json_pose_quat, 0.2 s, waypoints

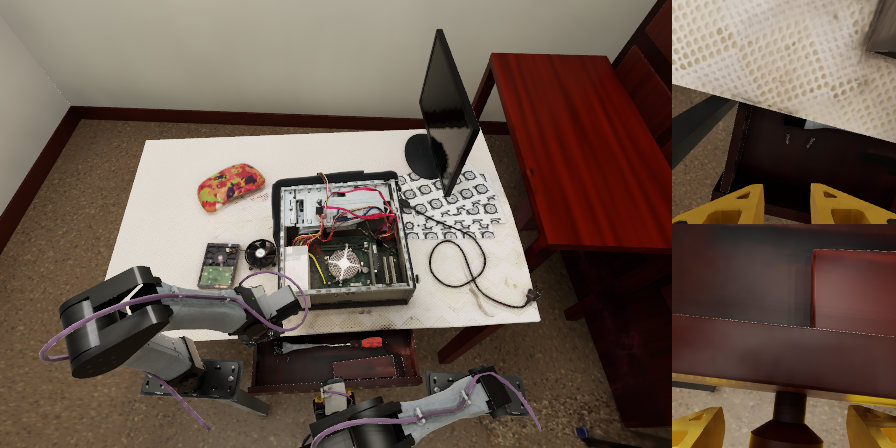R -1 1 -69, 67 17 -72, 23 -97 -1, 53. L 122 178 101, 16 7 -98, 38 -93 0, 17. Camera -110 -12 1003, 52 3 -85, 5 -100 0
{"right": {"position": [-0.001, 0.001, -0.069], "rotation": [0.048, -0.922, -0.106, -0.370], "gripper": 0.053}, "left": {"position": [0.122, 0.178, 0.101], "rotation": [0.017, -0.978, -0.191, -0.086], "gripper": 0.017}}

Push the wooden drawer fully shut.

{"right": {"position": [0.052, 0.002, -0.066], "rotation": [0.036, -0.886, -0.087, -0.453]}, "left": {"position": [0.144, 0.193, 0.123], "rotation": [0.024, -0.982, -0.171, -0.081], "gripper": 0.018}}
